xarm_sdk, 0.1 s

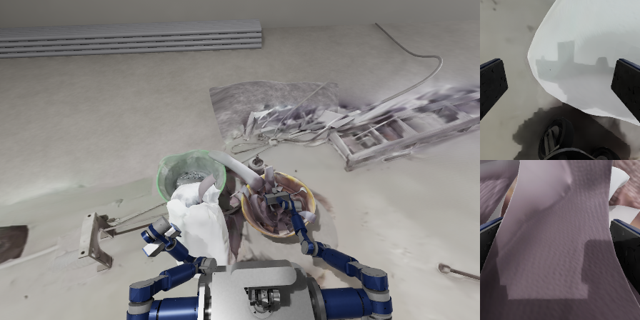R 714 -183 193, 70 8 -71, 13 -99 1, 76. L 327 393 412, 28 -1 -96, 63 -75 20, 86. Camera -89 51 1510, 65 -2 -76, -5 -100 -2
right.set_servo_cartesian([713.6, -183.3, 192.9, 179.3, -45.2, 7.9])
right.set_gripper_position(755)
left.set_servo_cartesian([326.9, 393.4, 412.3, 168.4, -11.9, 42.5])
left.set_gripper_position(850)

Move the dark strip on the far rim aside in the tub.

right.set_servo_cartesian([714.1, -190.2, 216.7, 179.4, -43.7, 7.6])
right.set_gripper_position(352)
left.set_servo_cartesian([327.0, 393.6, 412.4, 168.4, -11.9, 42.5])
